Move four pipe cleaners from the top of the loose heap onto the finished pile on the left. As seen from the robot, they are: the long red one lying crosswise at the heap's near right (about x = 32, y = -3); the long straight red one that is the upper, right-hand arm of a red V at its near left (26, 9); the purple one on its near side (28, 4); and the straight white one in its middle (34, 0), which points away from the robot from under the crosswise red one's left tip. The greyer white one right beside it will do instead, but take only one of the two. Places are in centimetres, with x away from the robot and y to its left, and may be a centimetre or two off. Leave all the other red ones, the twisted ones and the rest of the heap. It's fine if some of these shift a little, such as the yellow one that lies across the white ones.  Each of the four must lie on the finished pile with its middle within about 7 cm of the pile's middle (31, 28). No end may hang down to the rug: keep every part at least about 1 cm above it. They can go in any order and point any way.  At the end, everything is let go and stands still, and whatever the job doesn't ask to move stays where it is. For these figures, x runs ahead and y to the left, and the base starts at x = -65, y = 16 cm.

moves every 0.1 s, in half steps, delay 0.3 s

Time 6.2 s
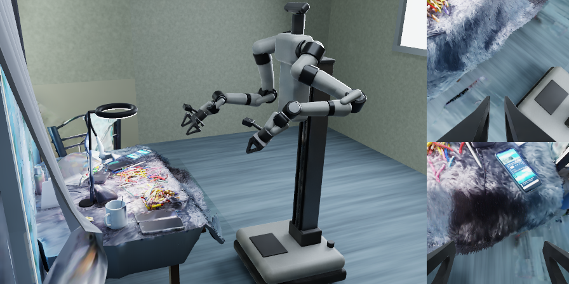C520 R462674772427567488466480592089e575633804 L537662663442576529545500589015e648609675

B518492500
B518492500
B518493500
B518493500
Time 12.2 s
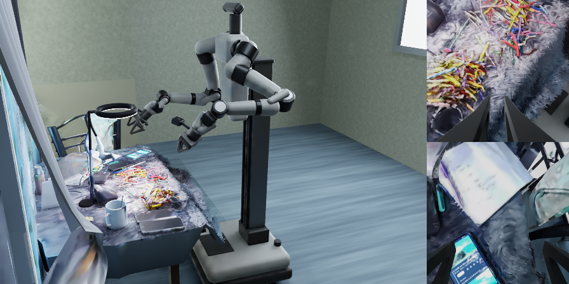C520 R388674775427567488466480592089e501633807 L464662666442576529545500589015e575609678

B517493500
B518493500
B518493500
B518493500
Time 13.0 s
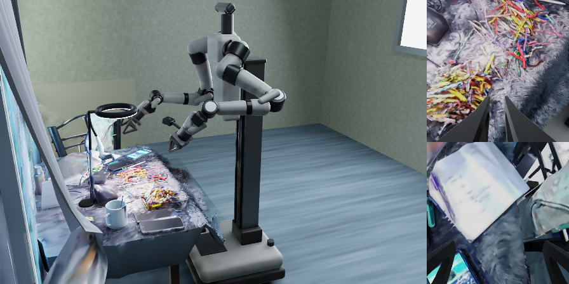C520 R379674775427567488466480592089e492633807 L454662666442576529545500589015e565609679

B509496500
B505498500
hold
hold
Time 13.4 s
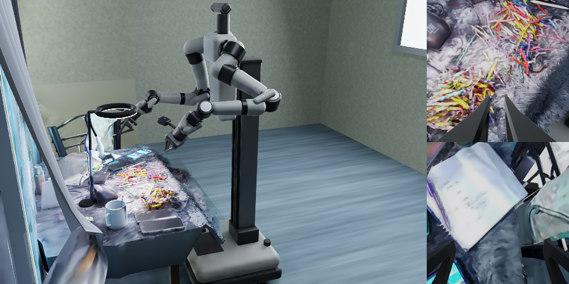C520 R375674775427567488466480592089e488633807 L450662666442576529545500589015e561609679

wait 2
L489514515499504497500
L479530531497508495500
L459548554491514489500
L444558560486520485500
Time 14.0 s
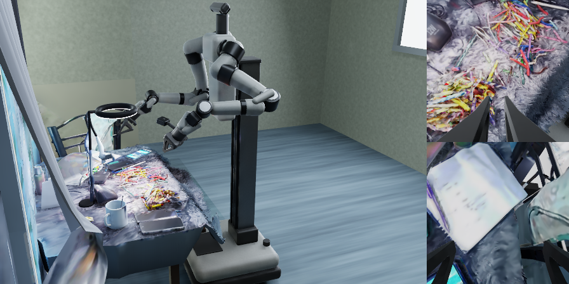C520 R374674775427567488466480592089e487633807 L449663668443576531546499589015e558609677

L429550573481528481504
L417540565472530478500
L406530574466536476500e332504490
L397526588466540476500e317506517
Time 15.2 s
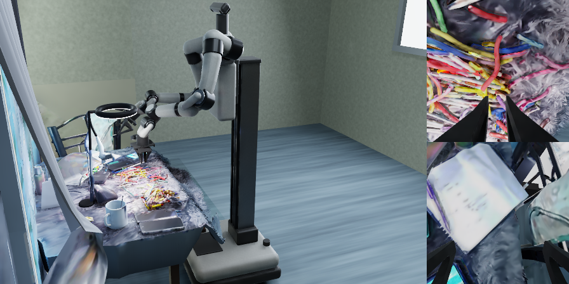C520 R374674775427567488466480592089e487633807 L416698715497600506587499550017e490609684

hold
hold
hold
hold
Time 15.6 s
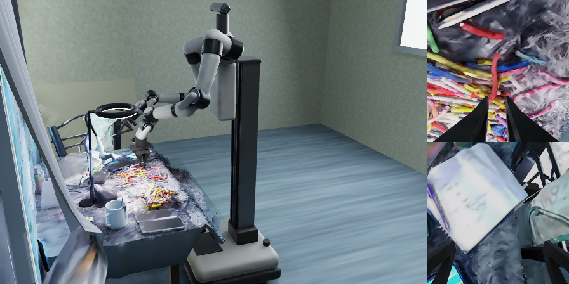C520 R374674775427567488466480592089e487633807 L415701717498600505587499549017e486610689

L496510501500500500495
L495520503500500500495
L496524505
L497524508
L496520507
L496514505
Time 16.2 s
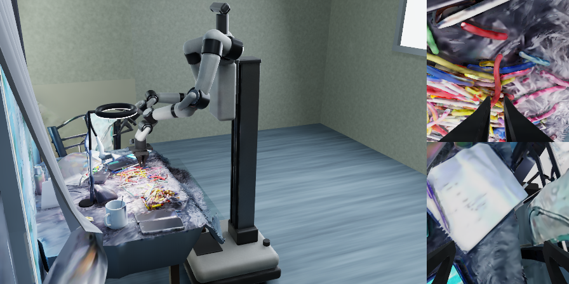C520 R374674775427567488466480592089e487633807 L415703717499600505587499549013e485610691

L497510503
L496508501
L498506499
L498504499
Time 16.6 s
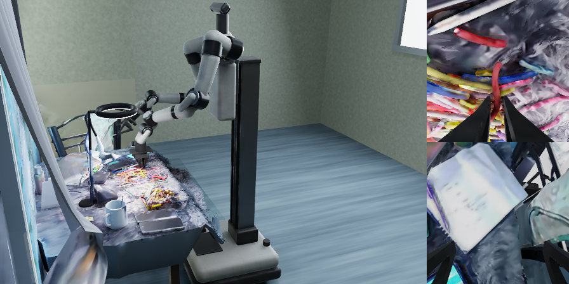C520 R374674775427567488466480592089e487633807 L414706718499600505587499549013e485611693

L498502499499500502495
L498502499499500502495
L498502499499500502495
L498500499500500500495
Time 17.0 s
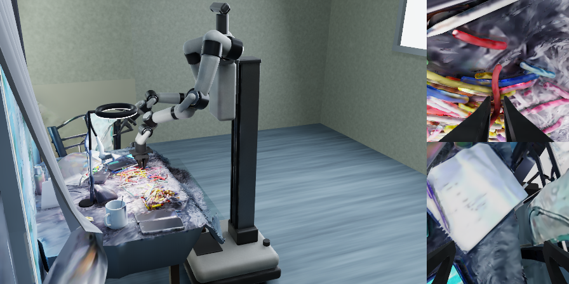C520 R374674775427567488466480592089e487633807 L414707718499600505587499549010e484612693

hold
hold
hold
hold
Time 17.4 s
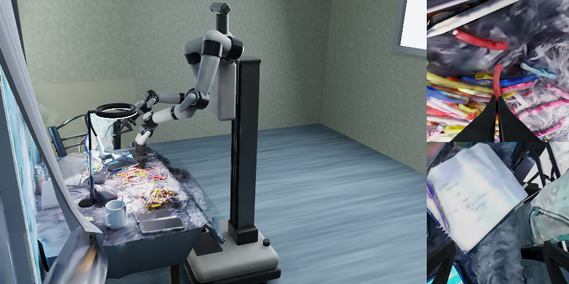C520 R374674775427567488466480592089e487633807 L414707718499600505587499549002e484612693

L500496500500500500506
L500490500
L500484500
L498478499
L503486499
L504494499
L506498502
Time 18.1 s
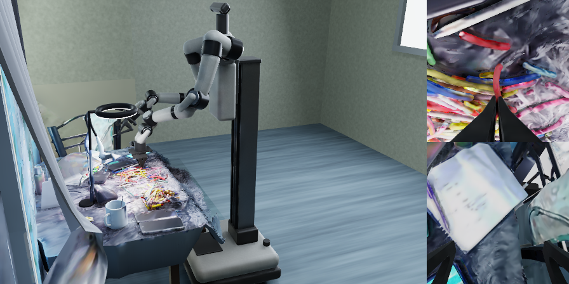C520 R374674775427567488466480592089e487633807 L413705718497600504587500549002e485611693

L506498502
L505498504
hold
hold
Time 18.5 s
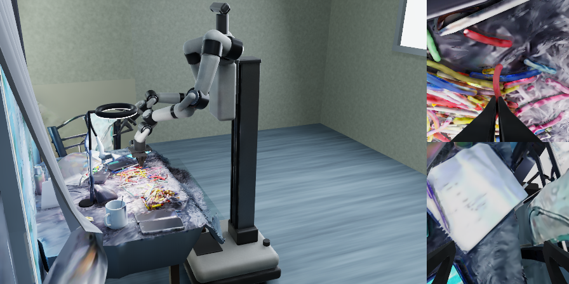C520 R374674775427567488466480592089e487633807 L413704717498600504587500549002e485611692

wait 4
L501478498504500501500
L501454498505498504500
L509444454510484509500
L523448417515472511500
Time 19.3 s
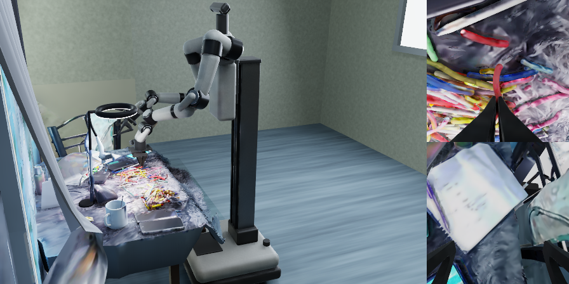C520 R374674775427567488466480592089e487633807 L414703718498600506587498549002e487610689

L539474370513460513500
L552496359513456513500
L558506367515458511500
L554506374513462513500
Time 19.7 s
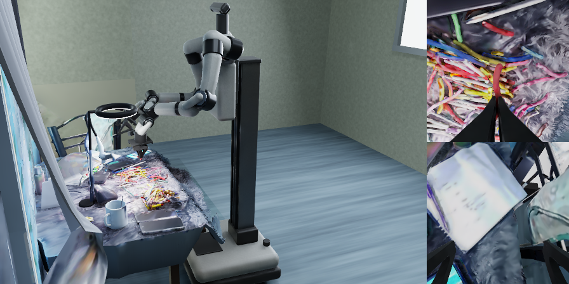C520 R374674775427567488466480592089e487633807 L415690706487598516578500563002e498610679

L548504373507466511500
L547504374505468510500
L545504376504470508500
L543506375501472504500
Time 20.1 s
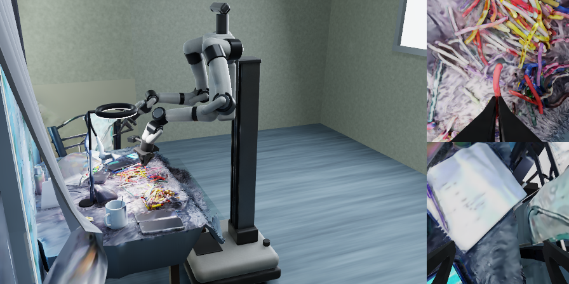C520 R374674775427567488466480592089e487633808 L424689678473594519557499582002e516611670

L539510374499474502500
L541512368498474499500
L535528392499480497500
L525544416501486498500
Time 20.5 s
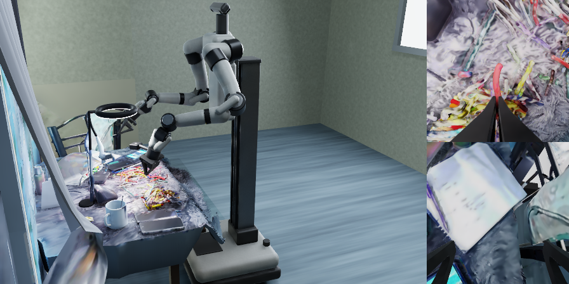C520 R374674775427567488466480592089e487633808 L431688653465592515539500592002e524610668

L513548460502492501500
L500538487
L494520500
L497508495
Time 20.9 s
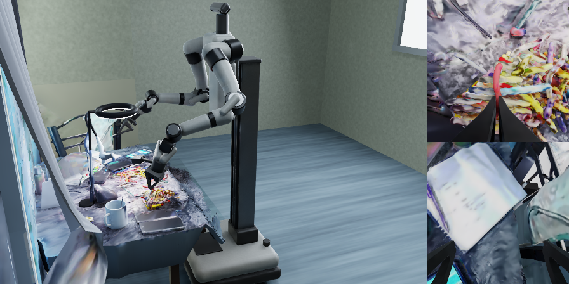C520 R374674775427567488466480592089e487633808 L438696635466593511528499596002e524610667

L500502494498500499514
L501502492496500499511
L500502494496500499506
L503502497
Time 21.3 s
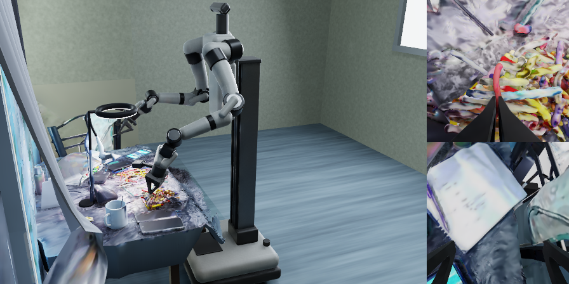C520 R374674775427567488466480592089e487633807 L436697635464593512528499596006e522611669

L503502499
hold
L501478498
L500456500
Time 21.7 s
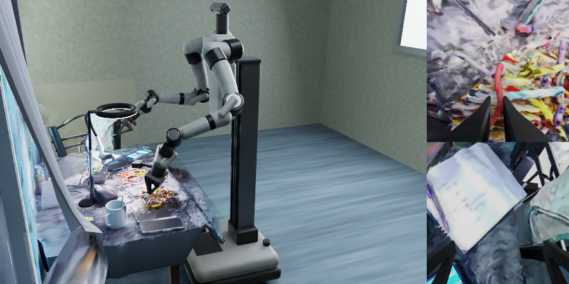C520 R374674775427567488466480592089e487633807 L436697635464593511528499596012e522611668

L497448541499498497500
L498454577498494493500
L497484619499496491505
L502510635500494487505
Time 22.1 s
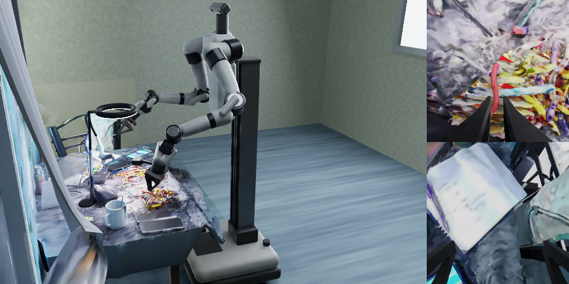C520 R374674775427567488466480592089e487633807 L436691636466594508526501596012e524611668

L499514643500494487505
L491504636499494489500
L487504628499492489500
L488508627499492489500
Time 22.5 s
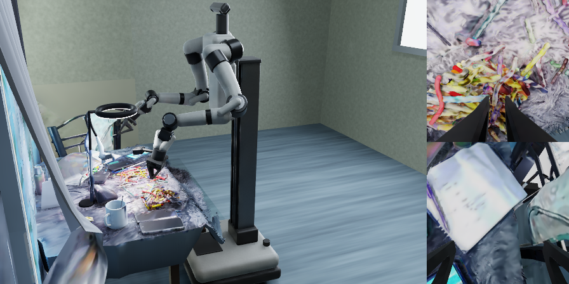C520 R374674775427567488466480592089e487633807 L437690662474596506522500598017e525615673

L486524607499494489500
L487542586499496489500
L497546547497496489500
L499534529499498491500
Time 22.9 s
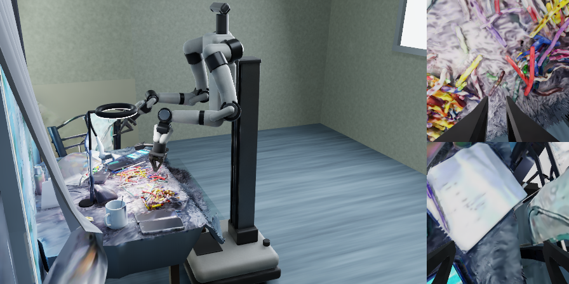C520 R374674775427567488466480592089e487633807 L435693688482598504518499598018e519623685

L495514509
L496502499
L497496497
L497498497
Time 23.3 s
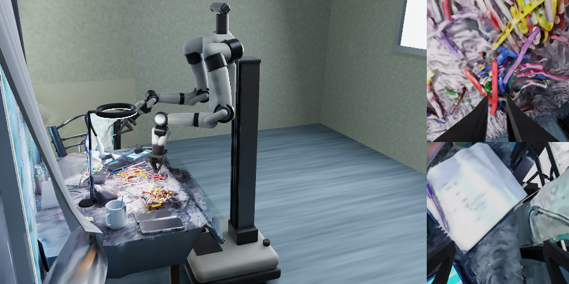C520 R374674775427567488466480592089e487633807 L435702695489599503516499599018e514627692

L499498497
L499498497
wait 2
L496508499499498502495
L494516500499498502495
L492522504502498501493
L497522503
L496516501
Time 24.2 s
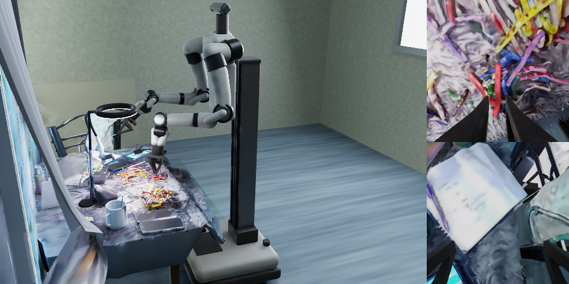C520 R374674775427567488466480592089e487633807 L434702695488599502516500599013e513627693

L494510500
L494506498
L496504499
L498504499
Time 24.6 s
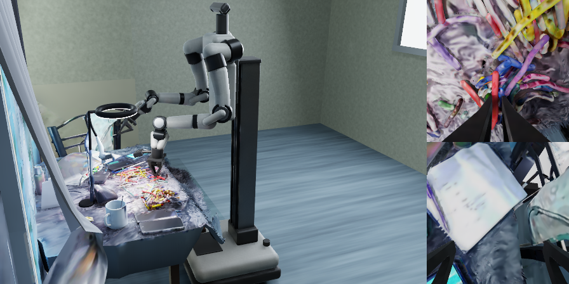C520 R374674775427567488466480592089e487633807 L434706695489599503515499599010e512627694

L498504499
L498502499500500500495e494494492
L499502497500500500495e494494492
L499500497500500500495
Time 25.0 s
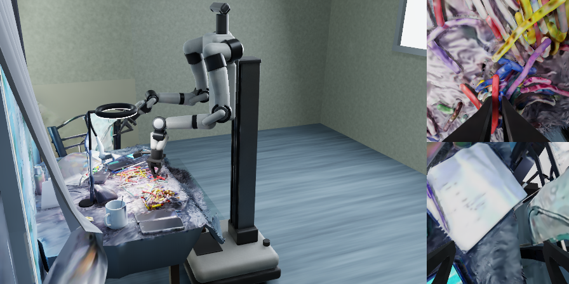C520 R374674775427567488466480592089e487633807 L433707695488599503515499599010e511627694

L503502499
L503502503
L503502503
L501496503503500499506
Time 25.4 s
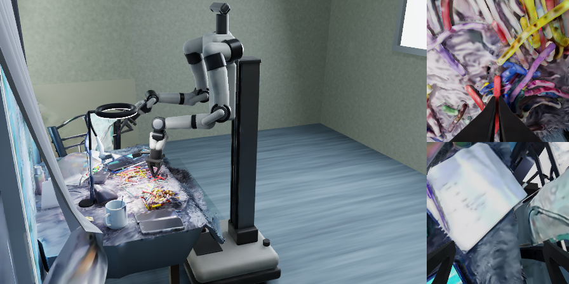C520 R374674775427567488466480592089e487633807 L432706694488599501515501599003e510627694

L501492503
L501484503
L497476501
L495482503
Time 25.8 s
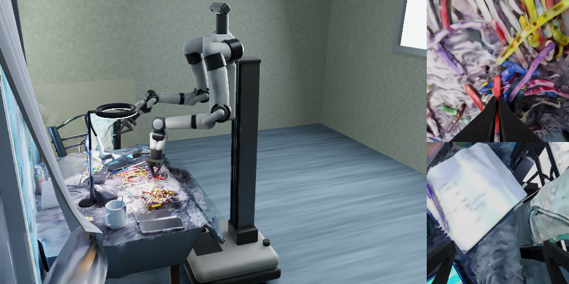C520 R374674775427567488466480592089e487633807 L433707694489599502515500599003e511627693

L497492503
L499496504
L499496504
L499496504
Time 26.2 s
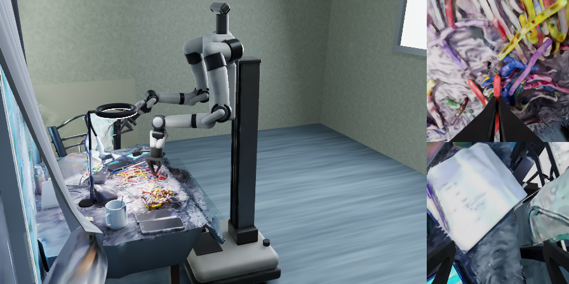C520 R374674775427567488466480592089e487633807 L433704694489599502515500599003e511626693

L499496504
L499496504
hold
hold
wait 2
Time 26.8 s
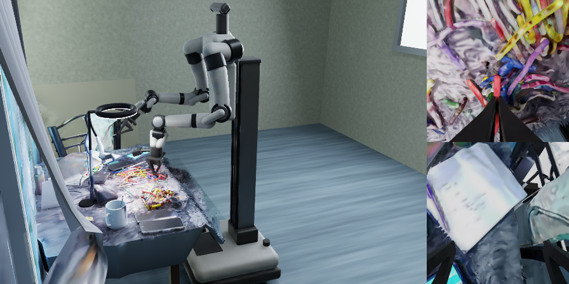C520 R374674775427567488466480592089e487633807 L433704695488599502515499599003e511626693

L498478499499500502500
L499456497499500504500
L499440464501504509500
L504440430501506511500
L509458381497506510500
L504470367497508510500
